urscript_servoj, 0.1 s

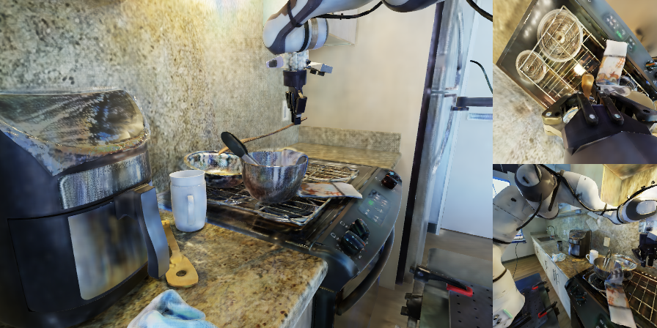R joints -3 39 -38 -76 16 114 -83, 624 -406 222, 0 -17 -98, -68 72 -13, 23. Camera 220 542 335, 52 -82 -25, -84 -54 0
servoj([-0.0610, 0.6870, -0.6672, -1.3319, 0.2759, 1.9918, -1.4571])
rq_move(185)

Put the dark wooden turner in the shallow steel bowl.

servoj([-0.0908, 0.7999, -0.6154, -1.2573, 0.3079, 2.0248, -1.4787])
rq_move(254)
